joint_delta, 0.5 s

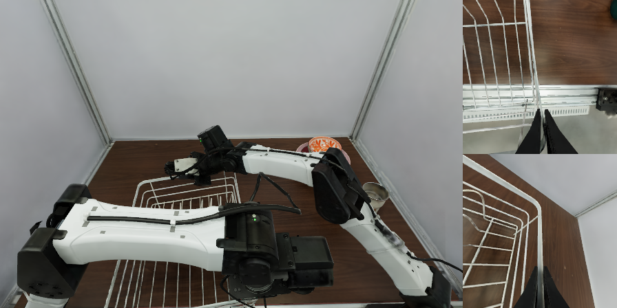R joints 52 146 129 -19 -19 -53, 379 166 120, 22 80 -56, 84 14 53, 7. L joints -92 123 118 -79 -17 -94, 38 -43 156, 28 -12 -95, 4 -99 13, 5. Camera -170 11 657, 77 0 -63, -1 -100 -1

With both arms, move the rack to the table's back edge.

R492459486539508504493 L502493512470488487495
